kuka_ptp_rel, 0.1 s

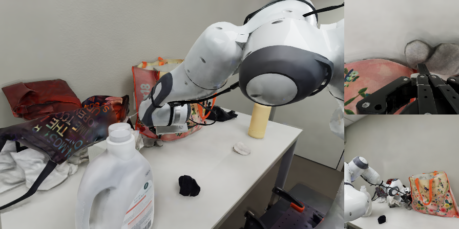R joints -116 -54 127 -109 61 160 -5, 701 113 57, 46 -15 -88, 31 95 1, 0. Camera 31 576 450, 74 -59 -32, -61 -79 6

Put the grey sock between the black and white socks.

PTP_REL {A1 -0.18, A2 -0.20, A3 0.34, A4 0.04, A5 0.36, A6 0.28, A7 -0.24}
GRIP(0.2)
